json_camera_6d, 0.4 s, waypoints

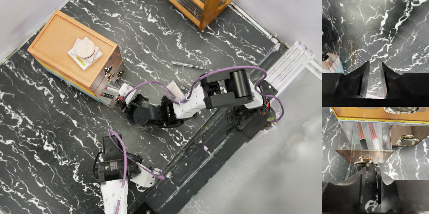R -133 -28 1270, -77 -43 47, 54 -84 11, 22. L -140 169 1164, 11 7 99, -31 95 -3, 22. Camera 1264, 0 -20 -98
{"right": {"position": [-0.133, -0.028, 1.270], "rotation": [-0.349, -0.340, -0.873, 0.535, -0.837, 0.112], "gripper": 0.022}, "left": {"position": [-0.140, 0.169, 1.164], "rotation": [0.946, 0.301, -0.122, -0.307, 0.951, -0.029], "gripper": 0.022}}

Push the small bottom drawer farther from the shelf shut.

{"right": {"position": [-0.169, -0.040, 1.256], "rotation": [-0.289, -0.348, -0.892, 0.513, -0.843, 0.163], "gripper": 0.021}, "left": {"position": [-0.139, 0.169, 1.164], "rotation": [0.946, 0.301, -0.122, -0.307, 0.951, -0.029], "gripper": 0.022}}
